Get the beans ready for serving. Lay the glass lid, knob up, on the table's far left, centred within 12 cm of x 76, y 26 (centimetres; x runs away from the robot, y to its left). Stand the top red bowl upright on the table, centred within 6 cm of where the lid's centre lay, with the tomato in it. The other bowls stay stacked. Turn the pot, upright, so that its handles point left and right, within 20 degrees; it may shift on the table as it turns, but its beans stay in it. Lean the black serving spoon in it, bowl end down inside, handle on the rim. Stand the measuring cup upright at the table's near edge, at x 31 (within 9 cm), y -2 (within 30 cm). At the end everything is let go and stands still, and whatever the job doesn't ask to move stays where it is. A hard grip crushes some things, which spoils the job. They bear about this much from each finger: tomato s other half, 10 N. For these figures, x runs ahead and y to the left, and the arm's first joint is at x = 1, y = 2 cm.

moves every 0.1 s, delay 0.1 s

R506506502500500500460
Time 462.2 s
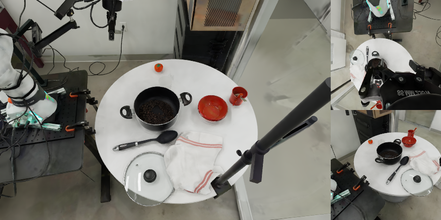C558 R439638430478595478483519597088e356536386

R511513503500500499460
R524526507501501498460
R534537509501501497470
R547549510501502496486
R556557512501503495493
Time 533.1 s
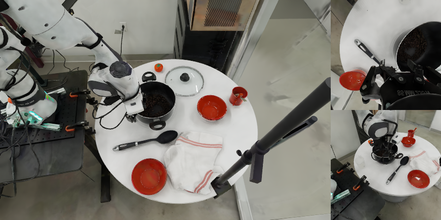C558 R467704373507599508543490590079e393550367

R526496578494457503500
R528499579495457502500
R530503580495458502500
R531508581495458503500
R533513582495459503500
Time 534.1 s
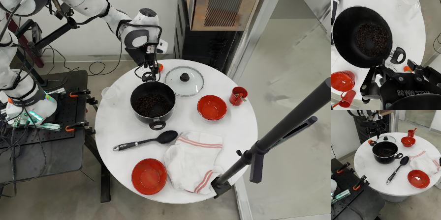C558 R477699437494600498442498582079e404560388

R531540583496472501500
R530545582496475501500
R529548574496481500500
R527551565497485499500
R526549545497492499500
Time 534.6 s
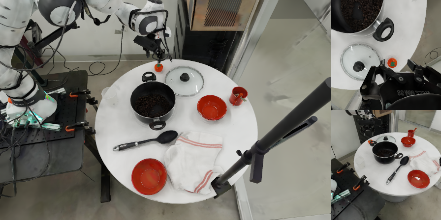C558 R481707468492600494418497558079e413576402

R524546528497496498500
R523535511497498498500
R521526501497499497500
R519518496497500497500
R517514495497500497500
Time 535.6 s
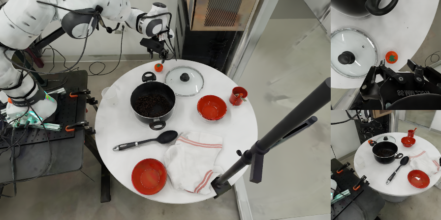C558 R486719477493599491415498552079e418592410

R504500503
R502497502
R500496500
R498497498
R498498497
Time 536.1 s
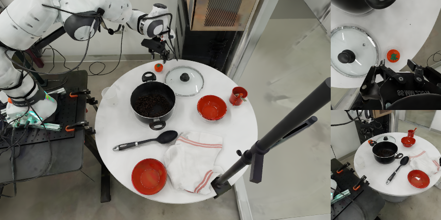C558 R488720478494599491415500553079e418595411

R498498497
R498498497
R498498498
R498498498
R498498498
R498498498
R498498498
R498498498
R498498498
R498498498
R498499499
hold
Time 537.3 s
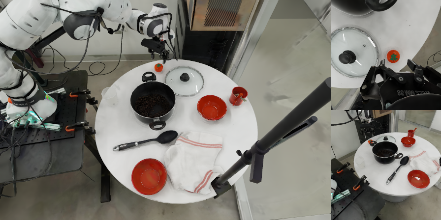C558 R487720477494599491415500553079e418594411

hold
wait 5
R502510501501499500500
R503520500501498500500
R502533498
R503545498
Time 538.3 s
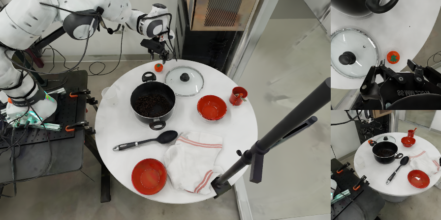C558 R487720476494599490415500553079e418594410

R503546499
R504542501
R506529504
R509517507
R510509508
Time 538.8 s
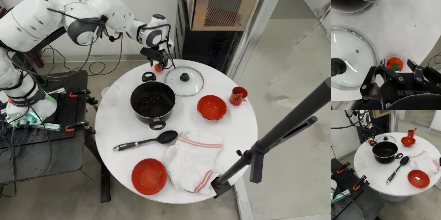C558 R485732474493599491415499553079e420600411

R510507507
R509507507
R508508507
R507507506500498499479
R507506505500498499479
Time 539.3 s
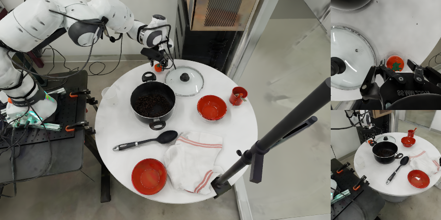C558 R485733475494599491415499553078e420601411

R507503502500498499481
R505500500
R502499498
R500499498
R499499498
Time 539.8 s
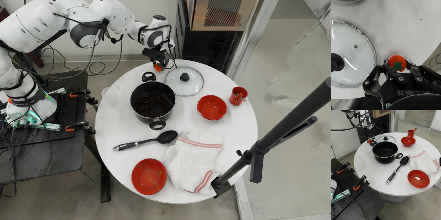C558 R487734476495600491414500551058e420604412

R499499498
R499499498
R499499498
R499499498
R499499498
R499499498
R499499498
R499499498
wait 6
R500491500
R500483501
R501469503
R501455505
R499454506
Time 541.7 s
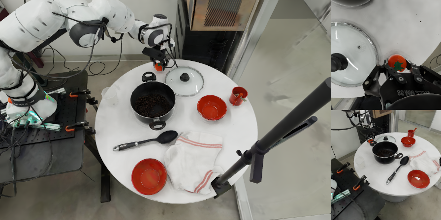C558 R489731475495599490414501551058e419602412

R496457507
R492471507502501502500
R491483506503501503500
R490492506503501503500
R490496506504502503500
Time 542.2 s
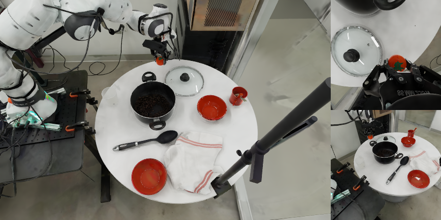C558 R490720476497599488414504550058e418595411

R491496507504502503500
R492495507504502503500
R493495507504502502500
R495495505503501501500
R497497503
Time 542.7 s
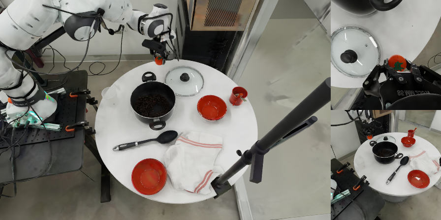C558 R489720477495599490414501551058e418595411

R499499502
hold
hold
R501502500
R502501500
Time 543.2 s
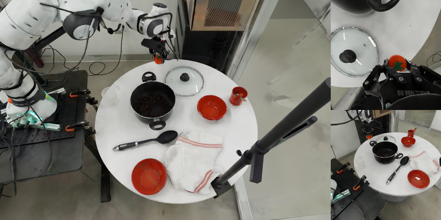C558 R488719477494599491414500552058e418593410

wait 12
R503496492
R505492484500501500500
R510482465500503500500
R512473449500504501500
R512464430500506501500
R509459418500507501500
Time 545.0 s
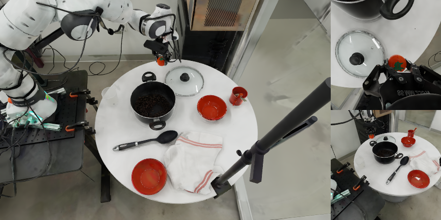C558 R493716469495600492416500554058e418590406

R503459411500509501500
R497462409500509501500
R490469408499510501500
R485475408499511501500
R481481408499511500500
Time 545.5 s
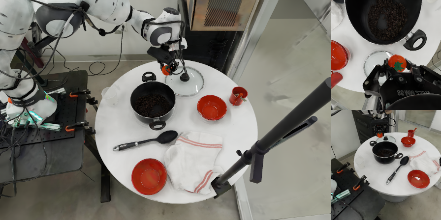C558 R500703436493599492423500564058e416576389

R478485409500511500500
R476488409500512500500
R475489410500512500500
R475490410500512500500
R476491412500512500500
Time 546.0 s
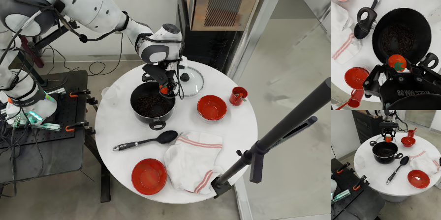C558 R497699400492599493434500575058e410565375

R476492413500512500500
R478494413500512500500
R479498414500512500500
R480501415500512500500
R481506417501512500500
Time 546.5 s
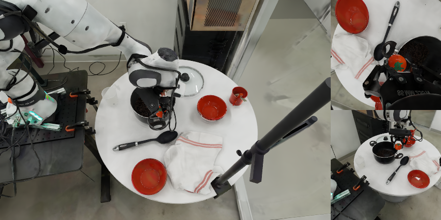C558 R492698365491599494448500585058e404560364

R482510418501511500500
R483516419501511500500
R485523420501510500500
R486533424501510500500
R489540426501509500500
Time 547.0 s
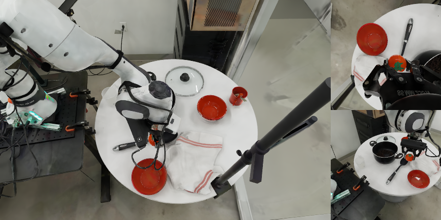C558 R484701330490599495461501592058e402562353

R492546436501508500500
R494548444501507500500
R497548458501504500500
R500547468
R502543480
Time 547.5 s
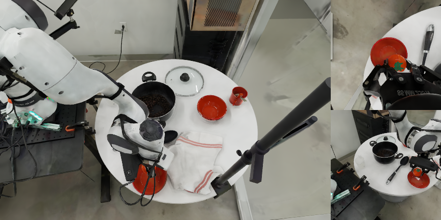C558 R478715306490599496470501596058e404571343

R504540487
R505536493
R505533496
R505529498
R504527499
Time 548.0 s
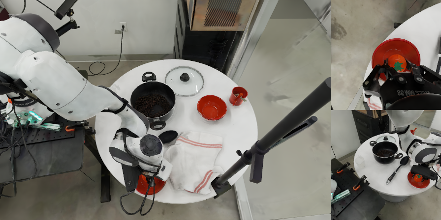C558 R478727302490599497471500596058e408580338

R504520499
R504514500
R503509500
R503506500
R502506500500499500512
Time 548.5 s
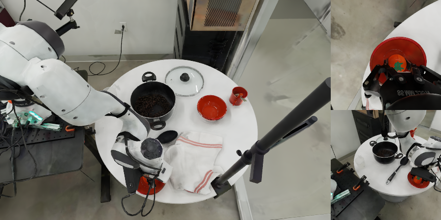C558 R478731301490599497471500596058e410583337

R502506500500499500512
R502506501500499500511
R502505501
R501504501
R501502501
